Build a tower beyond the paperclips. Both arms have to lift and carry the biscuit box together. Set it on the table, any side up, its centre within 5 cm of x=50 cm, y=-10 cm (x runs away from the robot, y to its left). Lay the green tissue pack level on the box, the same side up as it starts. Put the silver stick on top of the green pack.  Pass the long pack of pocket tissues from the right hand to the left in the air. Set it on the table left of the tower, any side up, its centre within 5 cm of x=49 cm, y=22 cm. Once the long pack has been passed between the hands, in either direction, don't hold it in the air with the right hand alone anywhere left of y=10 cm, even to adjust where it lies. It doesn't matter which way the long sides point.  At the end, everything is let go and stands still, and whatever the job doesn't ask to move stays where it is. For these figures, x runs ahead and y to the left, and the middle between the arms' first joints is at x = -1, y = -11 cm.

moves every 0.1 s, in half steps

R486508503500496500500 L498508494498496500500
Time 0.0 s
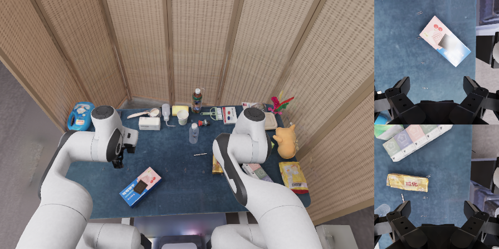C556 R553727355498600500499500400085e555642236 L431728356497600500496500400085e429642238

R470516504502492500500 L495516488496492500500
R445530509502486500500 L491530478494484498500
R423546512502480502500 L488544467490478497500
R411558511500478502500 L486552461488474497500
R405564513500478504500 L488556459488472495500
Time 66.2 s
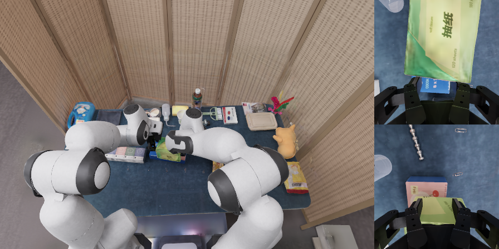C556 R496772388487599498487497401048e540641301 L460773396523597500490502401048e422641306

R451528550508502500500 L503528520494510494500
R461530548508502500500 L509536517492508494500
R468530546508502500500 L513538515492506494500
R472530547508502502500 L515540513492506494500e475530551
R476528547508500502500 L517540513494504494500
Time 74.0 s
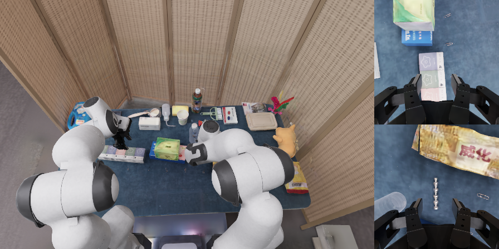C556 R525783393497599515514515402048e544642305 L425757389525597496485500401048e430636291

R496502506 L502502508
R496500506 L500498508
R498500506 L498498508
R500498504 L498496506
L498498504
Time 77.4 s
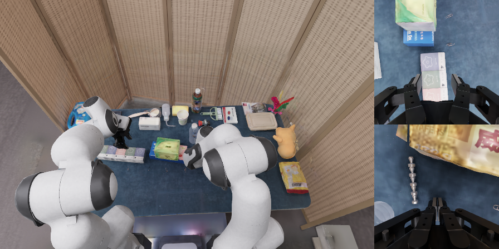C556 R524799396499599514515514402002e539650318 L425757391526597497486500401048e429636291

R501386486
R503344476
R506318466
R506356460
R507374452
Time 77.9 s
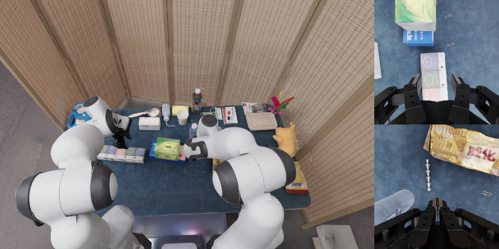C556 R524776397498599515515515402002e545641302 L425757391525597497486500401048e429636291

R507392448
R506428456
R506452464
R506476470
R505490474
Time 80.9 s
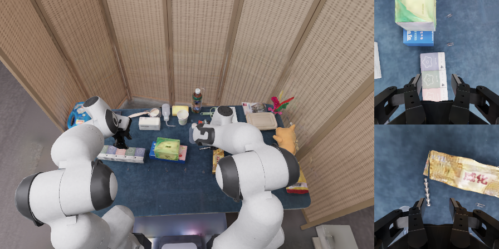C556 R537777401492600504511505401040e547642306 L425757390525597497486500401048e429636291

R480546539491498512500
R480528531493498510500
R483520527495498510500
R483514523495498512500
R483514521495498512500
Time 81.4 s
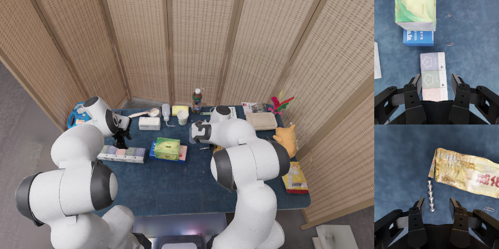C556 R536783404492600501511502401040e545646314 L425757390525597497486500401048e429636291

R485514521495498512500
R485516521495498512500
R485514521495498512500
R485512519497498512500
R485512519497498512500
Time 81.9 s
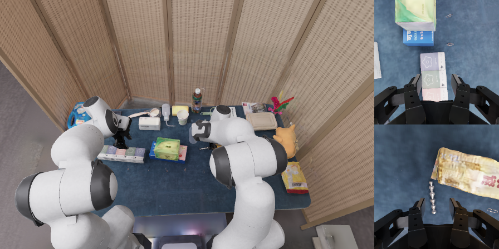C556 R536786405491600499511500401040e544648317 L425757390525597497486500401048e429636291

R483508517497498510500
R483504515497498510500
R483500515497498510500
R483498513499498510500
R485498513499498510500
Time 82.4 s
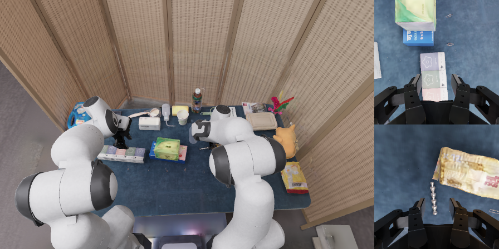C556 R535787406490599499511500401040e544649318 L425757390525597497486500401048e429636291

R485498511499498510500
R487500509500500508500
R494500508
R498502504
hold
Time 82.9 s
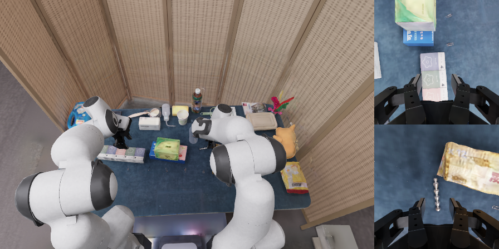C556 R534787407486599499512500401040e545650319 L425757390525597497486500401048e429636291

hold
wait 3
R496510500
R492522500
R488540497
R486556499
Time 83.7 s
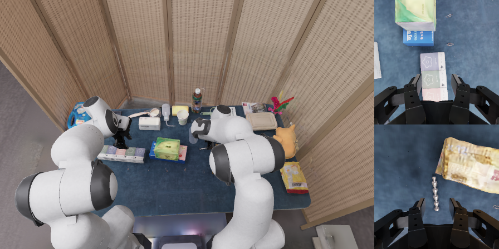C556 R532790407485599498511499401040e544651320 L425757390525597497486500401048e429636291

R490558503
R492554506
R496542508
R499532510
R501518510
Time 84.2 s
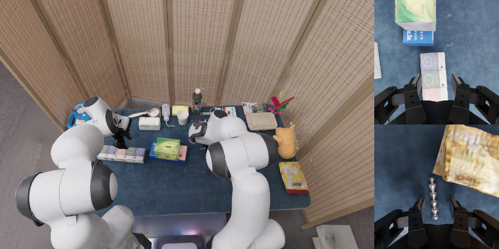C556 R531798406486599497512498401040e542655325 L425757390525597497486500401048e429636291

R501510510
R501504510
R502500508
R502500508
R502502506
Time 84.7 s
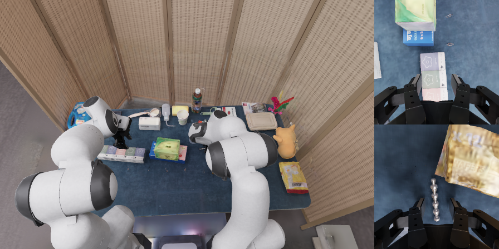C556 R531799407486599497511499401040e542655326 L425757390525597497486500401048e429636291

R502502504502500500460
R502502502500500500460
R502502500500500500461
R502502500500500500476
R500502498500500500490
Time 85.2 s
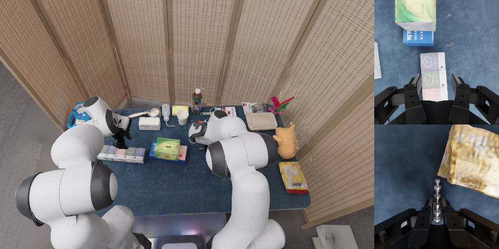C556 R531799407486599498511500401011e543655325 L425757390525597497486500401048e429636291

R500502498500500500489
R500502498500500500489
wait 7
R500504498
R502496498
R502490498
R506462498
R510432497
R515398487
R519366475
R522364465
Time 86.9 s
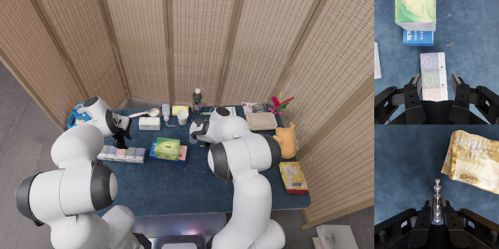C556 R531791408484599499511501401011e544652322 L425757390525597497486500401048e429636291

R522378455
R518414455
R512446461496500494490
R510470468494500494490
R509480474494500494490
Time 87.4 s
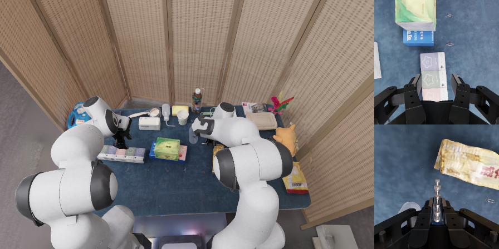C556 R533780405483599500512502401011e546646313 L425757390525597497486500401048e429636291

R509480478494502494490
R509478482496502494490
R507478484498502494490
R503478488
R501484490
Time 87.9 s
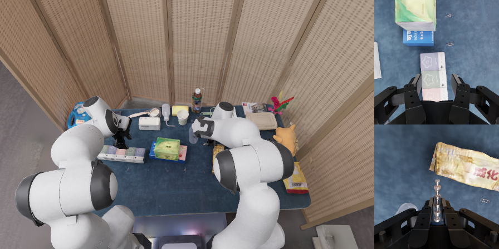C556 R534778404486599498512500401011e546645312 L425757390525597497486500401048e429636291

R500492492
hold
R502504500
R502506504
R500506506
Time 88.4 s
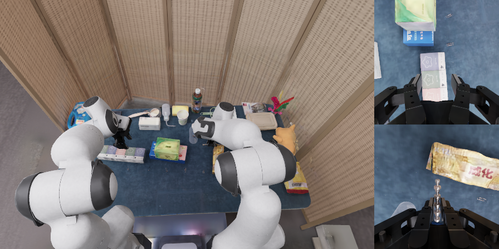C556 R534777402486599498512500401011e547644309 L425757390525597497486500401048e429636291

R500504506
R500504506
R500504506
R500504506
R500504506
R500504506
R490496501
R480486495
R457462480500502500490
R436438467
R416414452500504502490
R409400439500504504490
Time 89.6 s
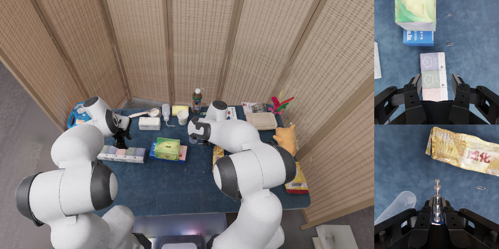C556 R527773401488599498510500401011e546643307 L425757390525597497486500401048e429636291

R407410441500506504490
R411428447500506502490
R428452458
R427474470498504502490
R423488482498504502490
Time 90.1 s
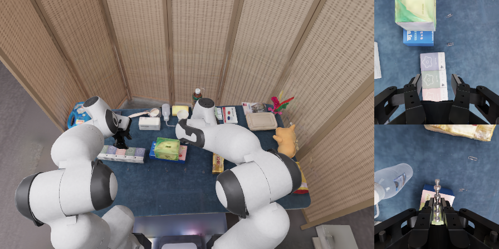C556 R508761395486599500507501400011e545639297 L425757390525597497486500401048e429636291

R418494490498506500490
R410494499
R403496509500506500490
R403502515
R403508519498504500490
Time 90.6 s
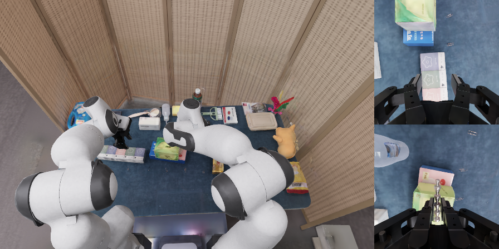C556 R492759393486599500503501400011e541639298 L425757390525597497486500401048e429636291

R401512521498506500490
R409512521
R421524518
R433536517498504500490
R457548514
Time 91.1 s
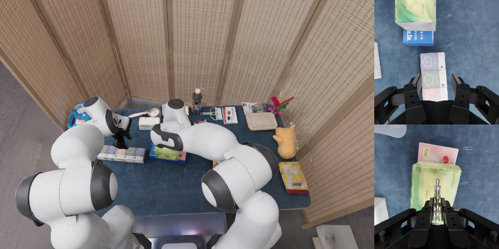C556 R477763394486599500500500400011e535643303 L425757390525597497486500401048e429636291

R475554515
R487546513
R491534512
R491516510
R489504509
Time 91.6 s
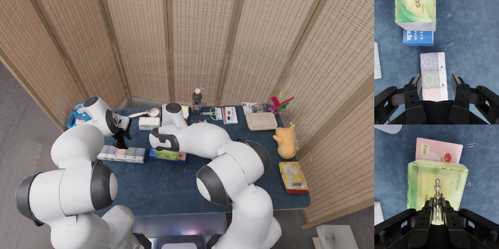C556 R476770395487599500499499400011e532646308 L425757390525597497486500401048e429636291

R489500509500500502521
R490500507500500502521
R492500508500500502521
R492502506500500502512
R492502506
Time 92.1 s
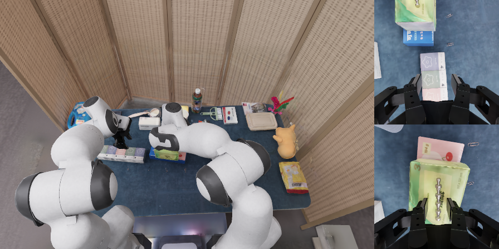C556 R475770396487599500499500400032e532646308 L425757390525597497486500401048e429636291

R494504504
R496504502
hold
hold
hold
